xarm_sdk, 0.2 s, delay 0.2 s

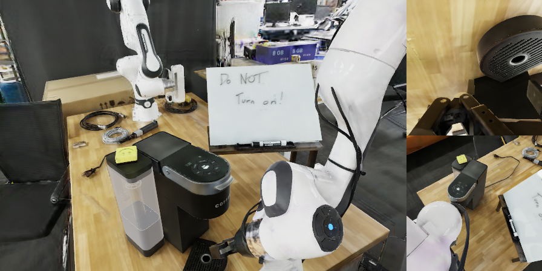R 500 51 81, 66 -5 -75, 26 95 17, 65. Camera 217 403 669, 61 -63 -48, -73 -68 -4
arm.set_servo_cartesian([499.8, 50.9, 81.1, 167.3, 39.9, 156.4])
arm.set_gripper_position(627)

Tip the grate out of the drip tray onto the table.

arm.set_servo_cartesian([517.0, 50.6, 62.0, 167.2, 40.0, 156.9])
